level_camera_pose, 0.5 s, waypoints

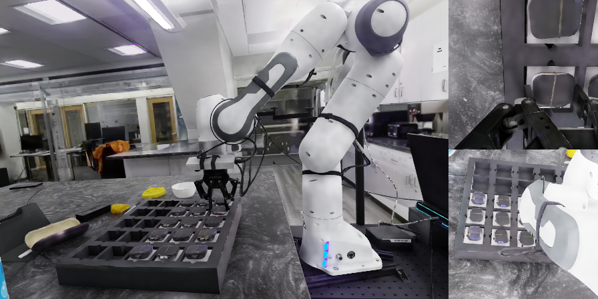R -40 281 749, 0 100 0, -98 0 18, 44. Camera 349, -1 13 99, 100 8 0
R490570437500600500402500518044

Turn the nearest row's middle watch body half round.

R489563432500600500402500518056
